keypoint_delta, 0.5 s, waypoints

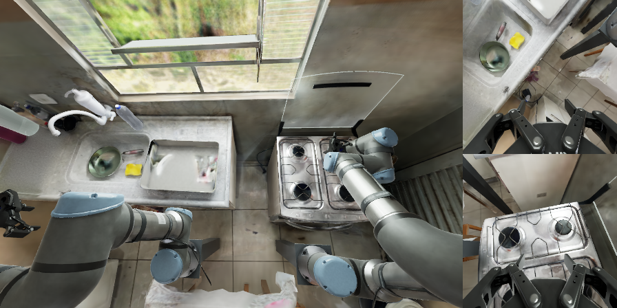R 400 921 314, -34 94 5, 22 3 97, 87. L -828 701 32, 0 100 -1, 62 0 -79, 88. Camera 1083, -8 93 37, 100 8 0

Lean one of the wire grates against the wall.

R520565488500495489458490494 L500500500
